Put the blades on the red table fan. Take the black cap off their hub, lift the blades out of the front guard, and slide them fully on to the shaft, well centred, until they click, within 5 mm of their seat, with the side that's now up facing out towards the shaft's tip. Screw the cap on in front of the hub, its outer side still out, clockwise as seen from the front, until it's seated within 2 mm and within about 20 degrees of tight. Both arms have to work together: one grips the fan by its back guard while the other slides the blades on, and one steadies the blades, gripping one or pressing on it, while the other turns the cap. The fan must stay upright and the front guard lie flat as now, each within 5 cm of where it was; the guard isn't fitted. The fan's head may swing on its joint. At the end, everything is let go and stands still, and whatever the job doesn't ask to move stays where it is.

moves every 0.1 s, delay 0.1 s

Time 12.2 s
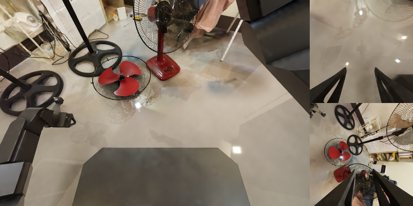C560 R486511361435557550479423561041e573525314 L388646307500598520600500500069e400585221

B519491499
B519491499
B518490499
B518490499
B518490499
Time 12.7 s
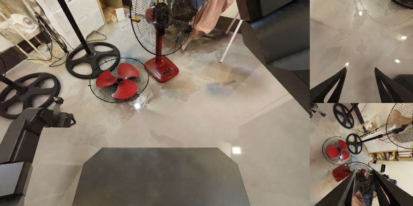C560 R486511361435557550479423561041e573525314 L388646307500598520600500500069e400585221

B518491499
B519491498
B519491498
B519491499
B519491499
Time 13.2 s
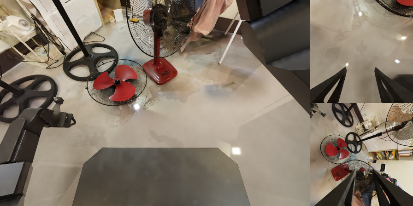C560 R486511361435557550479423561041e573525314 L388646307500598520600500500069e400585221

B518491499
B518491499
B518491498
B518491498
B519491498
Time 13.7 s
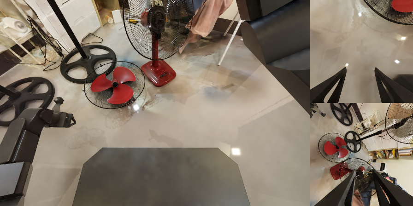C560 R486511361435557550479423561041e573525314 L388646307500598520600500500069e400585221

B519491499
B519491499
B519491499
B518490499
B518490499
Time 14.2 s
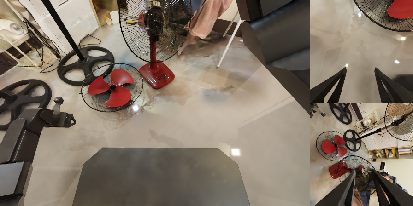C560 R486511361435557550479423561041e573525314 L388646307500598520600500500069e400585221

B518490499
B518491498
B519491498
B519491498
B519491499
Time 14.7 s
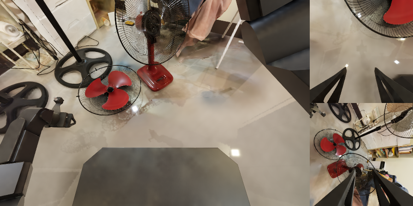C560 R486511361435557550479423561041e573525314 L388646307500598520600500500069e400585221

B519491499
B518491499
B518491499
B518491498
B518491498
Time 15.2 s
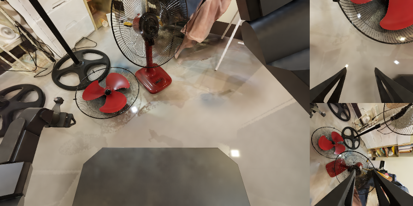C560 R486511361435557550479423561041e573525314 L388646307500598520600500500069e400585221

B519491499
B519491499
B519491499
B519491499
B518490498
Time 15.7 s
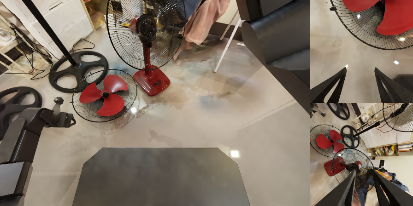C560 R486511361435557550479423561041e573525314 L388646307500598520600500500069e400585221

B518490498
B518490499
B518491499
B519491499
B519491499
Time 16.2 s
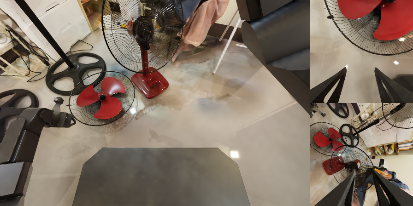C560 R486511361435557550479423561041e574525314 L388646307500598520600500500069e400585221

B519491498
B519491498
B518491499
B518491499
B518491499
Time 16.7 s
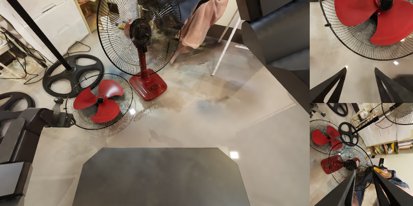C560 R486511361435557550479423561041e574525314 L388646307500598520600500500069e400585221

B518491499
B519491498
B519491498
B519491499
B519491499
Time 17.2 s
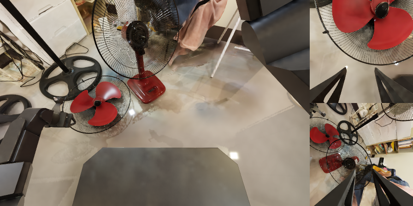C560 R486511361435557550479423561041e573525314 L388646307500598520600500500069e400585221

B518491499
B518491499
B518490498
B518490498
B519490499
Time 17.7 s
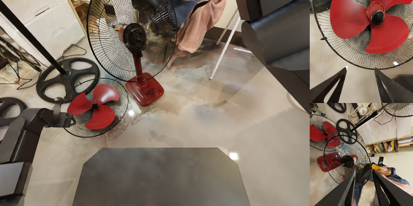C560 R486511361435557550479423561041e573525314 L388646307500598520600500500069e400585221

B519491499
B519491499
B519491498
B518491498
B518491499
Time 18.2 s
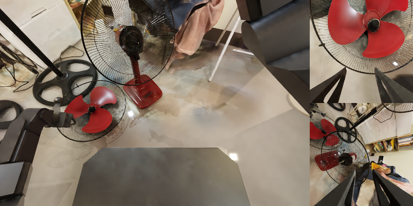C560 R486511361435557550479423561041e573525314 L388646307500598520600500500069e400585220

B518491499
B518491499
B519491499
B519491498
B519491498
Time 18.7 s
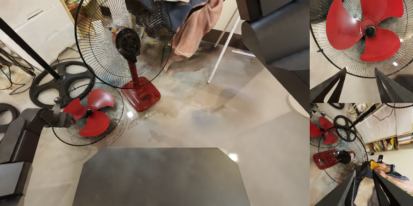C560 R486511361435557550479423561041e573525314 L388646307500598520600500500069e400585221

B519491499
B518491499
B518491499
B518491499
B519491498
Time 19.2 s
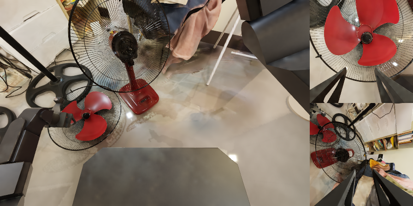C560 R486511361435557550479423561041e574525314 L388646307500598520600500500069e400585221

B519490498
B519490498
B519490499
B519491499
B518491499
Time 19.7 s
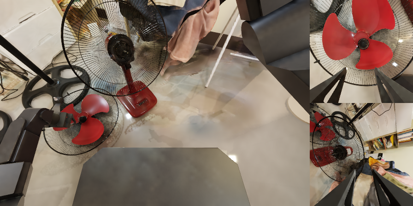C560 R486511361435557550479423561041e573525314 L388646307500598520600500500069e400585221

B518491499
B518491499
B514493499
B510495499
B506497499
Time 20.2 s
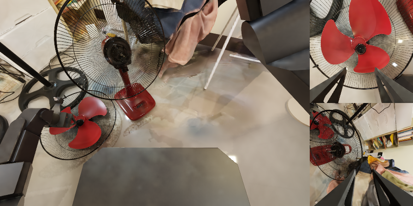C560 R486511361435557550479423561041e573525313 L388646307500598520600500500069e399585220

hold
hold
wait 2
L499507503498500500500
L499514506495500500500
L498529512489500499500
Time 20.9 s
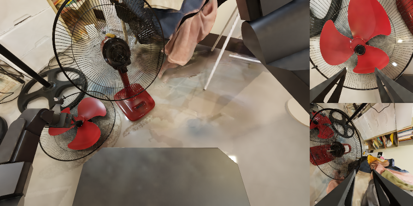C560 R486511361435557550479423561041e573525314 L388648307500598518600500500069e400585223

L497536519486500500500
L498533515488499499500
L502528506490499498500
L504519500494500499500
L508514497497500498500
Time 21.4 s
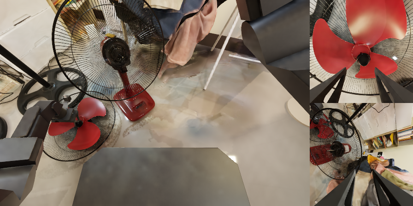C560 R486511361435557550479423561041e573525314 L384658313498600502600502500069e399584239

L510508500
L510507501
L510507501
L510507501
L508505501
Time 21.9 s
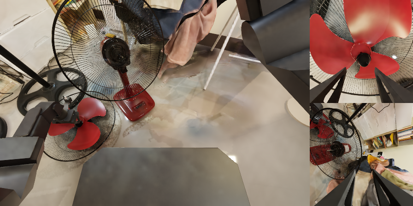C560 R486511361435557550479423561041e573525314 L385660312499600500600501500069e400584240

L505503502
L501501501
hold
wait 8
L501510501
L501518502
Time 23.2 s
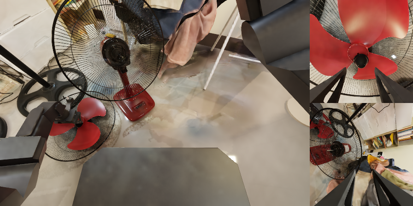C560 R486511361435557550479423561041e573525314 L386661313500600501600500500069e401584241

L502522500
L501521497497499500500
L499514496
L499508498
L499504499500500500460
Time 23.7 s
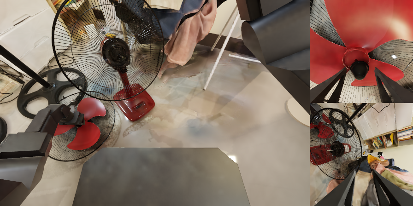C560 R486511361435557550479423561041e573525314 L387668313500600499600500500069e402584246

L499502500500500500460
L499501500500500500460
L499501500500500500460
L499501500500500500460
L499501500500499500460
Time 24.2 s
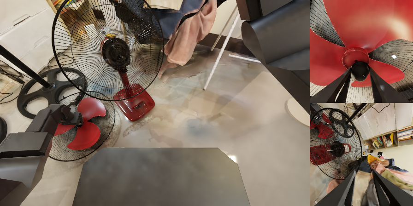C560 R486511361435557550479423561041e573525314 L387669313500600499600500500044e402584246

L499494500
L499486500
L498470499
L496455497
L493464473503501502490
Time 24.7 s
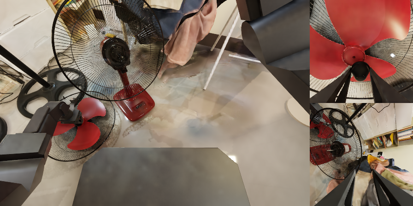C560 R486511361435557550479423561041e573525314 L390662313502600497600498500044e402585241

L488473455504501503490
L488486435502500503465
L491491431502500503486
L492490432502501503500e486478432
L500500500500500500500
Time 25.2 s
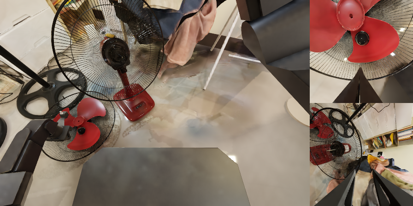C560 R486511361435557550479423561041e573525314 L391657282503600499600497502000e400584214

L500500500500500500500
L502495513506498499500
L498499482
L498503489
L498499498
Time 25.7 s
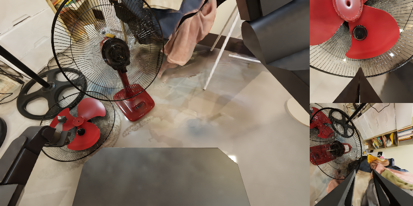C560 R486511361435557550479423561041e573525314 L391657283503600500600497501000e398582210

L498499499
L498499500
L497501505500500499540
L496504509500500497540
L494512519500500494540
L492517530500500493530
L490520531499500492517
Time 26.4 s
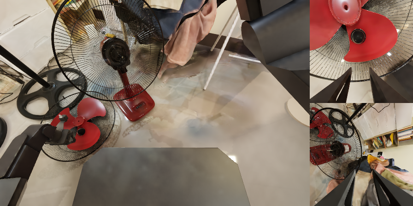C560 R486511361435557550479423561041e574525314 L391660288510600500600490500047e398583215

L488521528498499492507
L486517516497498496500
L486511509497498498500
L490506501e493493514
L490503496
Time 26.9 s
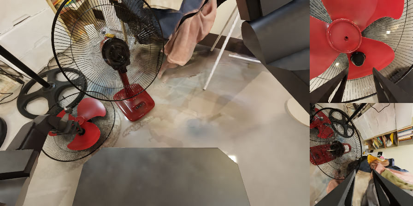C560 R486511361435557550479423561041e573525314 L391667300522598501598478500059e398583232

L489498497
L490498499
L491498499
L491499499
L493499499
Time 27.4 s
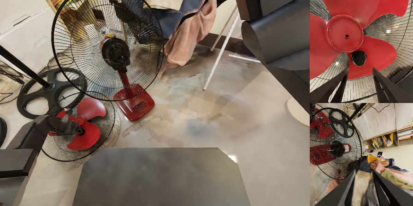C560 R486511361435557550479423561041e573525314 L390667299521598500598479500059e397582233

L497500500
hold
hold
L501504503501501501500
L503508506502501503500
L506515507503500504500
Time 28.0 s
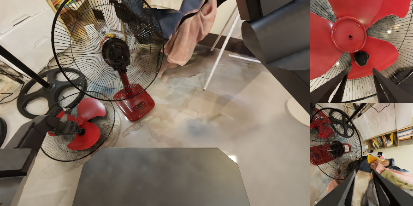C560 R486511361435557550479423561041e573525314 L388667300519598501598481500059e396582234

L511521508504500504500
L514522503
L519521500
L513515499
L510511498
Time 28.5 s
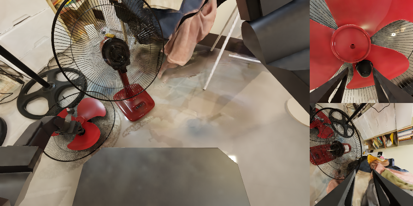C560 R486511361435557550479423561041e573525314 L388673303513599506599487500059e398583237

L510508499500500499460
L511507499500501499460
L512507499500501498460
L512507499499501498462
L511507499499501498462
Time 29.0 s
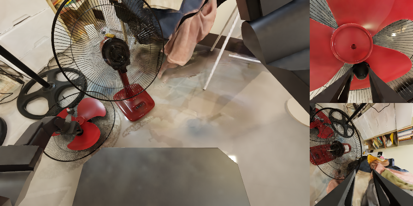C560 R486511361435557550479423561041e573525314 L387674303512599506599488500039e398583238

L511506499500501498462
L509507498
L509507497
L508506498
L508506497
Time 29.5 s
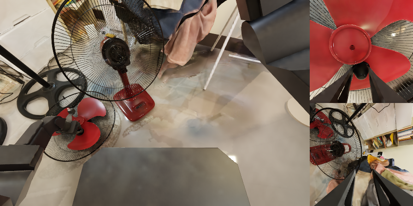C560 R486511361435557550479423561041e573525314 L388674303513599506599487499039e398583238

L508506498
L508506498
L508506498
L508506497
L508506497
L508506498
L508506498
L508506498
L508506498
L507503497
L506500497
L505495500
L503492502
L500494502
L498496502
L497497501
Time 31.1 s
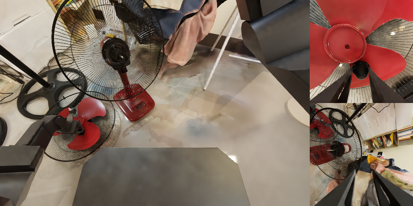C560 R486511361435557550479423561041e573525314 L390673303514599504599486498039e399583237

L497497501
L497497501
L497497501
L497498501
L497499500
L497499500
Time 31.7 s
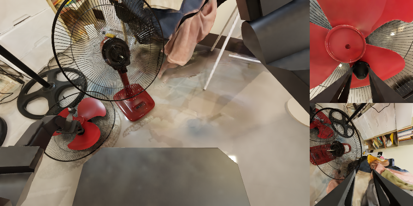C560 R486511361435557550479423561041e573525314 L390672303514599505599486498039e399583236

hold
hold
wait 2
L499494499
L499488498
L496471495
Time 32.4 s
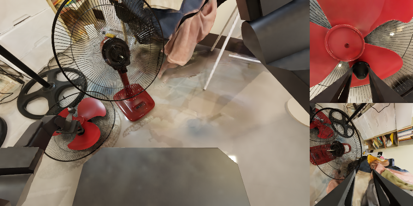C560 R486511361435557550479423561041e573525314 L391671303515599505599485499039e398583234

L492457492
L489455481502501504490
L492461471502501505490
L498479451500502505490
L499492441500502505490
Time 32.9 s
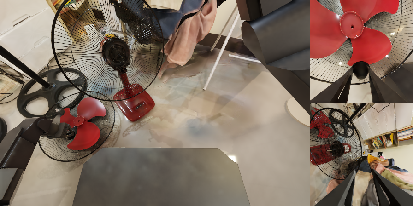C560 R486511361435557550479423561041e573525314 L389655291512599504599488501038e395580216

L498497435499502505490
L497497435498501505490e496474446
L499496437499501504490e499473450
L498497435498503505490
L498501439498501505490
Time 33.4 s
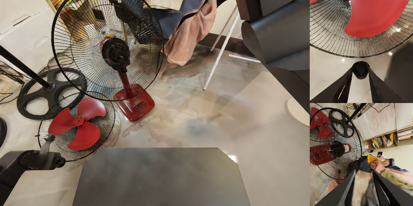C560 R486511361435557550479423561041e573525314 L388654257505600502600495500038e394570189

L502507442498500504490
L506526455
L506540466
L503559480497498499490
L503570488496498499490
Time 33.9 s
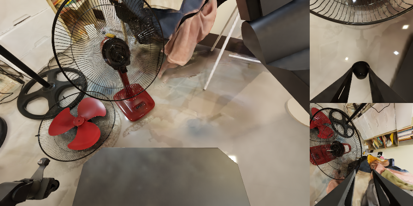C560 R486511361435557550479423561041e574525314 L386665235499600502600501497038e398565177

L505558494497498498490
L504541490496498499490
L502526491497499500490
L506521492497499499490
L508514497
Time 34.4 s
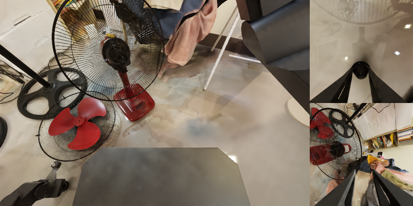C560 R486511361435557550479423561041e573525314 L386681234499600500600501499038e400573185

L507510498
L507508497
L507508497
L507508498
L507508498
L505506499
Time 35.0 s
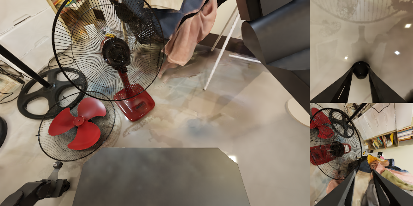C560 R486511361435557550479423561041e573525314 L387682234499600499600501499038e400574186

L502504499
L501503499
L501503499
L501503499
L501503499
L501502499
L501502498
L501502498
L501503498
L501502498
L501502498
L501502498500500500519
L501502498500500500519
L501502498500500500517
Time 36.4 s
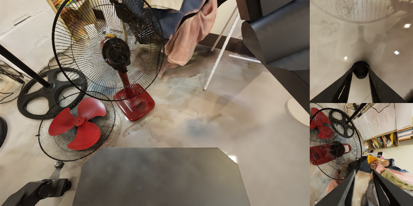C560 R486511361435557550479423561041e573525314 L388683234500600499600500499052e401575186

hold
L498499502
L498499502
L498499502
L498493502500500500524
L498486501500500500524
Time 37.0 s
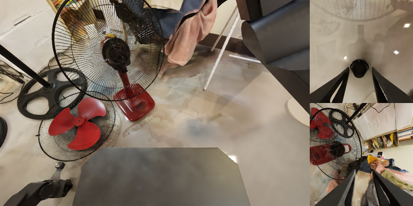C560 R486511361435557550479423561041e573525314 L388684233500600498600500499060e401575185

L497467506502500500513
L497452503
L494442510502502502500
L491438522503503502500
L492450543505500502500
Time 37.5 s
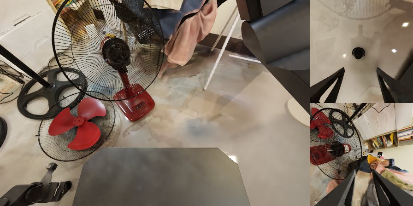C560 R486511361435557550479423561041e573525314 L389667232502600496600498501078e400568178

L492464552505497503500
L496482564505495501500
L495490579506494502500
L494496582504494501500
L494501573502493501500
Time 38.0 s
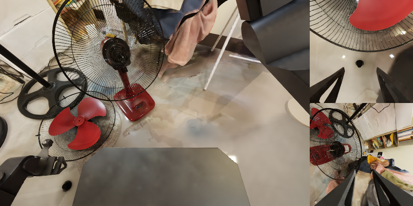C560 R486511361435557550479423561041e573525314 L388655259500600500599500510078e398573188

L490503568501492502500
L492503567500492501500
L495504568500492500500
L496505568501492500500
L499508565500492499500
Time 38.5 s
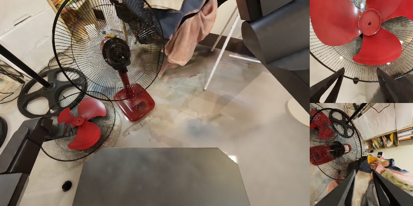C560 R486511361435557550479423561041e573525314 L385654295497600503597502524078e398583218

L501510564499491499500e507501571
L500520546499493499500e507498558
L500530527498496499500
L501533504496497499500
L504532493496499498500
